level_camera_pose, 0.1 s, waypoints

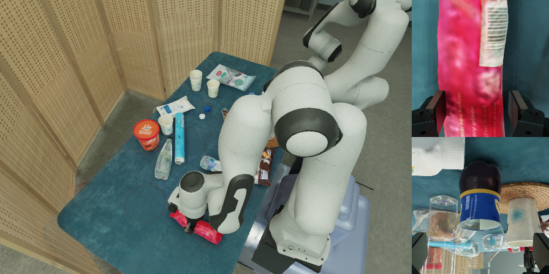R 431 873 1000, -66 57 -49, 60 0 -80, 85. L -39 971 359, 0 100 0, 46 0 89, 50. Camera 997, 0 78 63, 100 0 0
R608718500434557451560500420085 L490743340500600500546500589050

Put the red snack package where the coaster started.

R608718500434557452559501420085 L491729340500600500546500589010
